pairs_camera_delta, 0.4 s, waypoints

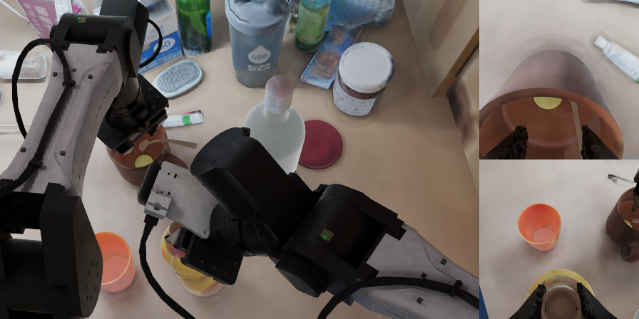R -70 83 633, -64 13 76, 30 -87 40, 24. L -152 -32 814, 0 39 92, 71 -65 27, 39. Camera 828, 0 -39 -92

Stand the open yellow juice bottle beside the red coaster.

R: position x=+90 y=-29 z=-57 rotation rx=+3.7 ry=+0.0 rz=+9.2 grip=-24 | L: position x=+0 y=-4 z=-82 rotation rx=+3.3 ry=-1.6 rz=-1.5 grip=-1
